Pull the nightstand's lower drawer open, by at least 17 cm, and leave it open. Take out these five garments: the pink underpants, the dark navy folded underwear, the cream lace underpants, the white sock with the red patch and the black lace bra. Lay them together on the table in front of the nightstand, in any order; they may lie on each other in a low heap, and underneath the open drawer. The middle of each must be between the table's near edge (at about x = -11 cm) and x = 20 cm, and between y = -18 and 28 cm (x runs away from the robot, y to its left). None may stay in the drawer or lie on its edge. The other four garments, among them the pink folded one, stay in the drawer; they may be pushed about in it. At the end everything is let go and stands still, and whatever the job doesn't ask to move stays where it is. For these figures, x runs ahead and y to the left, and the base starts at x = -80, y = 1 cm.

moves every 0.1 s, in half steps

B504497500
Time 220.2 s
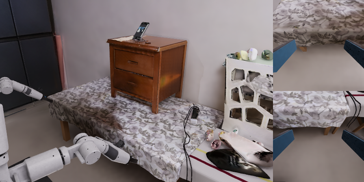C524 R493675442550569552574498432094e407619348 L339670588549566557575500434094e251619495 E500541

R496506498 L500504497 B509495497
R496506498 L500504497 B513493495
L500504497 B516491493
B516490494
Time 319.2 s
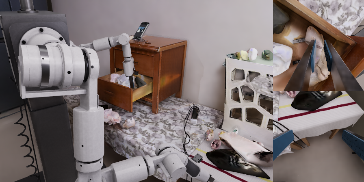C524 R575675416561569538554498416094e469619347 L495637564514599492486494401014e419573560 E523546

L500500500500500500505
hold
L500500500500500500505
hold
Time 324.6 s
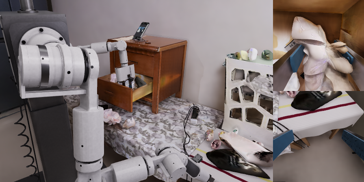C524 R575675416561569538554498416094e469619347 L488649567512598484439494421051e413576566 E523546

L500500500500500500490
L500500500500500500495
L500500500500500500495
L501488502500500500495
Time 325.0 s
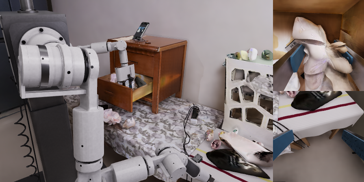C524 R575675416561569538554498416094e469619347 L488648567512598484439494421051e413576566 E523546

L502476503500500500505
L503472505
L505472504
L505474504
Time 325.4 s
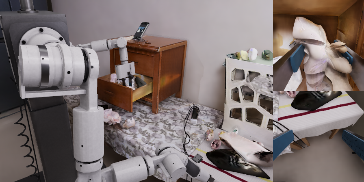C524 R575675416561569538554498416094e469619347 L489644568511598483438494422051e414574567 E523546

L503474505
L503472505
L503472505
L503474505
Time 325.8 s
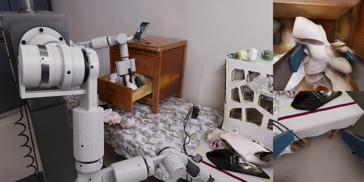C524 R575675416561569538554498416094e469619347 L489638569511598483438494422051e415571568 E523546

L501486502
L500496500
hold
hold
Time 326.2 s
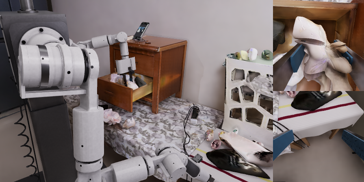C524 R575675416561569538554498416094e469619347 L490636569512598483438494422051e415570568 E523546

hold
L507490500501500497500e499498503
L522460497502498492500e498488511
L537426490503496483500e494476523
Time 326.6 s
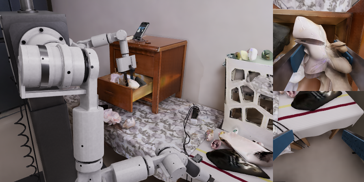C524 R575675416561569538554498416094e469619347 L493630568516597484440497420051e415568570 E523546

L543398478504498478500e491466533
L536384461504500478500e492458534
L522382444503502479500e490452536
L502390428499506481500e486450536
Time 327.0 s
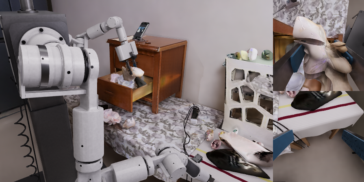C524 R575676416561569538554498416094e469619347 L498606558531594486440508420050e413559577 E523546

L480408424498508487500e483450536
L463430424500508493500e484454530
L454450432499508496500e485462525
L458468449499508498500e486470519
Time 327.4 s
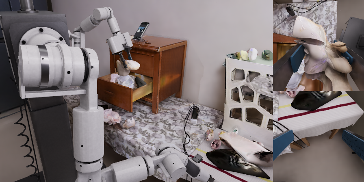C524 R575676416561569538554498416094e468619347 L491592542536592483436510424050e409551583 E523546

L474486472e492482510
L489494491e498492504
L499498498
hold
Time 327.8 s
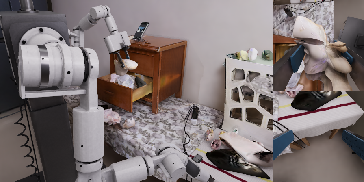C524 R575676416561569538554498416094e469619347 L488591540535592483435510424050e408549584 E523546

hold
hold
hold
L500506493496498501500e501512497
L503522476488490501500e504542485
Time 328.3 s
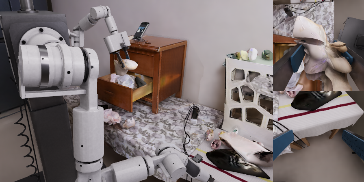C524 R575676416561569538554498416094e469619347 L488592539536592481437509423050e409551583 E523546

L506544455478482503500e507580468
L503560440468472507500e503610452
L499572431461462510500e495634433
L493580432456456513500e483642418
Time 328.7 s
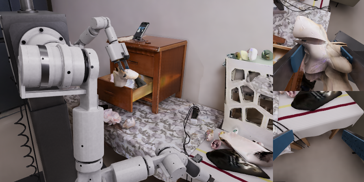C524 R575676416561569538554498416094e469619347 L489605527538587468458485410050e408574572 E523546

L481592440452448518500e465642405
L475590452453444523500e453630399
L465588466458444526500e449608397
L459584475465450526500e448586405
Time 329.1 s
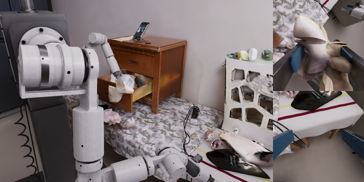C524 R575676416561569538554498416094e469619347 L483623518540581456502451413050e399599552 E523546

L463566481471460522500e455560424
L475540488483476514500e472532456
L489516495495492506500e489512483
hold
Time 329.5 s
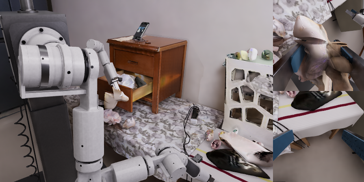C524 R575676416561569538554498416094e469619347 L479631515539579453519443420050e394607543 E523546

hold
hold
hold
hold
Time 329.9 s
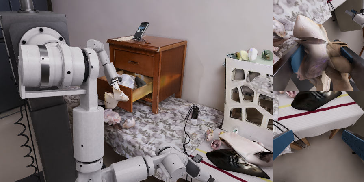C524 R575676416561569538554498416094e469619347 L479631515539579453519443420050e394607543 E523546

L503512498503502501500e499502498
L509540496513510501500e504500495
L514576495527518504500e509498492
L514608495538526506500e515498487
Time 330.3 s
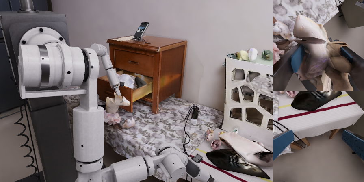C524 R575675416561569538554498416094e469619347 L481643516533586462513456411050e396607542 E523546

L511628502549538505500e518496483
L506638513559548506500e521494481
L505630525565556504500e523494480
L505618535568562504500e523494477
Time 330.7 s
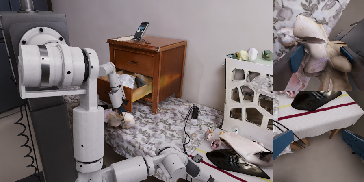C524 R575675416561569538554498416094e469619347 L483671520521598495476500403050e400605538 E523546

L510596539567568503500e520494477
L515572540562566502500e517494479
L518548536553558503500e514496481
L515530529543546502500e512496485
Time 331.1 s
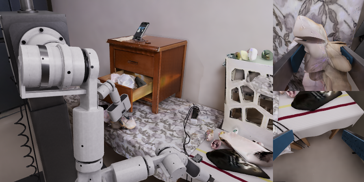C524 R575675416561569538554498416094e469619347 L486685528524593527436536432050e404604533 E523546

L513512515524528500500e506498491
L506504505508510502500e502500496
hold
hold
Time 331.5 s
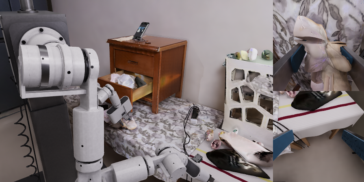C524 R575675416561569538554498416094e469619347 L487687529526591532430541442050e405604532 E523546

hold
hold
L500500500500500500519
L498500501500500500519
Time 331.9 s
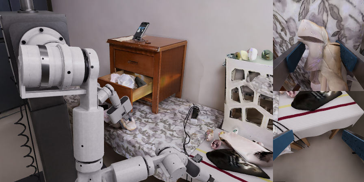C524 R575675416561569538554498416094e469619347 L487687529526591532430541442063e405604532 E523546

L500500500500500500510
hold
hold
hold
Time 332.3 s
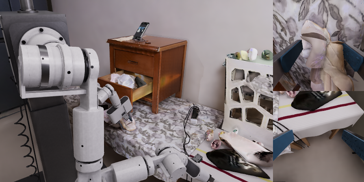C524 R575675416561569538554498416094e469619347 L487687529526591532430541442069e405604532 E523546

hold
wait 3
L497486495497498502500e501498504
L489454481487496506500e508492512
L477416460477496513500e515484519
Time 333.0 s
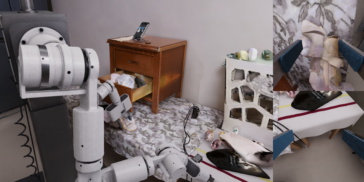C524 R575675416561569538554498416094e469619347 L485680525522594526429534438069e405603533 E523546

L465388449474502518500e523478520
L456376443474510518500e523476520
L452394455480514516500e520480518
L471430471487512509500e512486511
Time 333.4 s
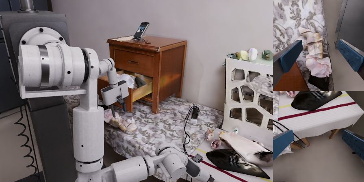C524 R575676416561569538554498416094e469619347 L476657514512599508422514439069e410599537 E523546

L489472491494506502500e503496505
L499494498
hold
hold
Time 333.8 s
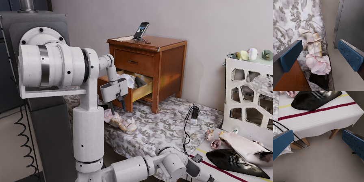C524 R575676416561569538554498416094e469619347 L476654514512599506421513440069e410598538 E523546

hold
hold
hold
hold
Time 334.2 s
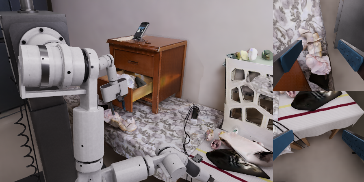C524 R575676416561569538554498416094e469619347 L476654514512599506421513440069e410598538 E523546

hold
hold
hold
hold
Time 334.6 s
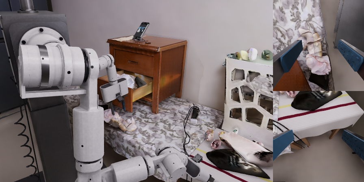C524 R575676416561569538554498416094e469619347 L476654514512599506421513440069e410598538 E523546

hold
hold
hold
hold
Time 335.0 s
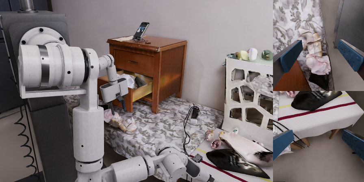C524 R575676416561569538554498416094e469619347 L476654514512599506421513440069e410598538 E523546

done
